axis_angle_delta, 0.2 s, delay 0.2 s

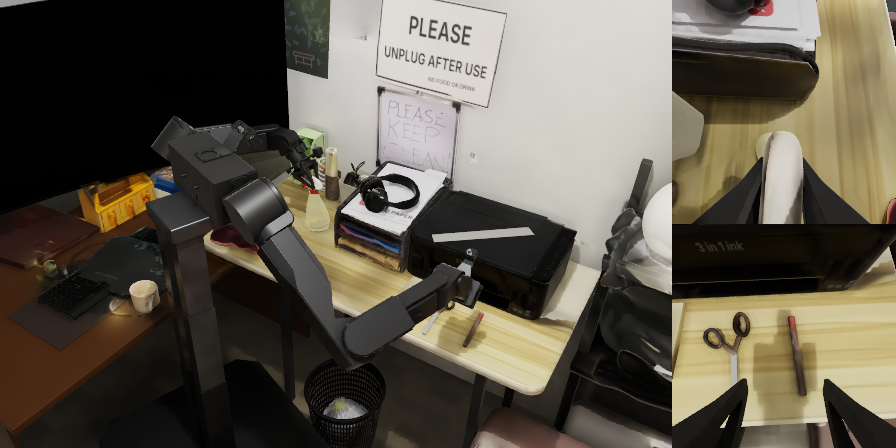R 476 -438 158, 62 17 -77, 29 -96 2, 59. L 457 238 183, 21 -60 -77, -93 -36 3, 25. Camera -548 -1258 1255, 49 67 -56, 81 -59 0

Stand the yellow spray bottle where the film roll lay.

right position: 0.0 0.0 0.0; rotation: -0.07 0.56 0.82 0.1; gripper: 6.0
left position: -8.9 4.7 3.1; rotation: 0.04 -0.12 0.99 11.6; gripper: 0.0
